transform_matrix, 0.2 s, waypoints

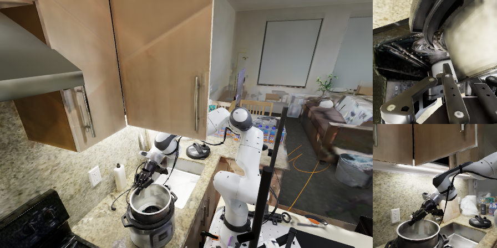R 489 142 401, 10 82 -56, -95 24 18, 11. Camera -11 709 1081, 34 -86 -39, -93 -37 0
matrix: -0.285 -0.954 0.098 0.489 -0.518 0.239 0.821 0.142 -0.807 0.183 -0.562 0.401; gripper: 0.011

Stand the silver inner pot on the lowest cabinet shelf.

matrix: -0.410 -0.911 0.046 0.494 -0.488 0.261 0.833 0.139 -0.771 0.319 -0.552 0.423; gripper: 0.000
